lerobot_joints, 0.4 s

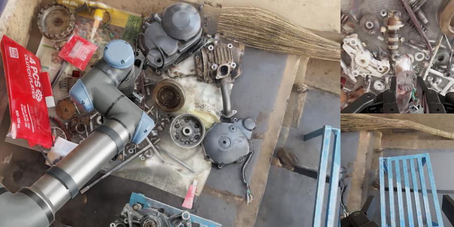R joints -72 -53 -111 -77 82 14, 370 -459 446, 50 1 -87, 2 -100 -1, 88. L joints 65 -75 106 -111 -95 -13, 493 288 112, -20 0 -98, -21 -98 5, 29. Camera 265 75 1532, 16 4 -99, 27 -96 0
{"right_j1.pos": -72.1, "right_j2.pos": -52.8, "right_j3.pos": -111.0, "right_j4.pos": -77.2, "right_j5.pos": 82.3, "right_j6.pos": 14.1, "right_grip.pos": 100, "left_j1.pos": 64.7, "left_j2.pos": -75.2, "left_j3.pos": 106.4, "left_j4.pos": -111.0, "left_j5.pos": -94.7, "left_j6.pos": -12.9, "left_grip.pos": 33}

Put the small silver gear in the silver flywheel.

{"right_j1.pos": -72.1, "right_j2.pos": -52.8, "right_j3.pos": -111.0, "right_j4.pos": -77.2, "right_j5.pos": 82.3, "right_j6.pos": 14.1, "right_grip.pos": 100, "left_j1.pos": 55.2, "left_j2.pos": -70.1, "left_j3.pos": 101.3, "left_j4.pos": -114.7, "left_j5.pos": -101.5, "left_j6.pos": -16.4, "left_grip.pos": 0}
